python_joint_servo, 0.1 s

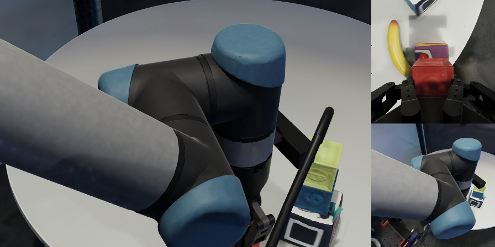R joints -221 -79 122 -132 -90 -12, 440 -203 149, 0 0 -100, -48 -88 0, 45. Camera 5 -408 750, 64 41 -65, 54 -84 0
arm.servo_j([-3.854, -1.383, 2.129, -2.310, -1.572, -0.210])
arm.gripper.move(0.045)

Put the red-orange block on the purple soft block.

arm.servo_j([-3.847, -1.309, 2.128, -2.386, -1.572, -0.205])
arm.gripper.move(0.005)
